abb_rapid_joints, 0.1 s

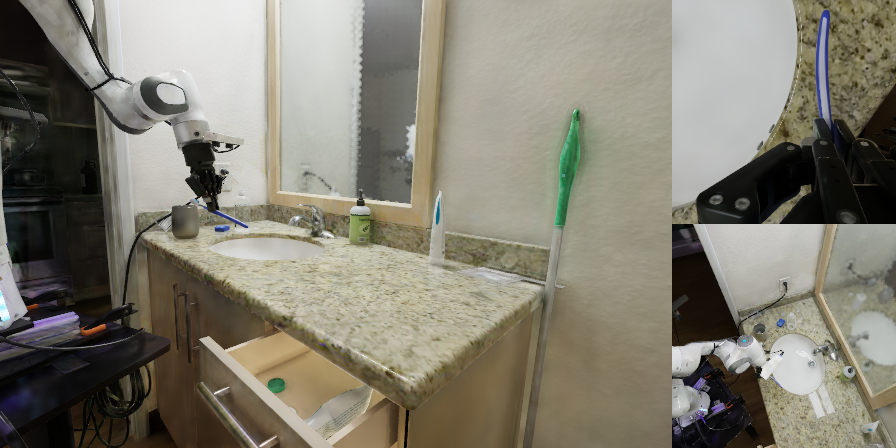R joints -13 -15 -9 -150 -23 142 -105, 406 -196 138, 6 -26 -97, -98 -18 -1, 10. Camera -271 -842 240, 91 39 -16, 40 -92 2
MoveAbsJ [-12.7,-14.5,-9.1,-150.3,-23.4,141.7,-105.5], vmax, fine, tool0;
g_MoveTo 10.4;

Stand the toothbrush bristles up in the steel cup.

MoveAbsJ [-6.7,-12.9,-9.8,-142.7,-8.9,132.2,-111.9], vmax, fine, tool0;
g_MoveTo 0.1;
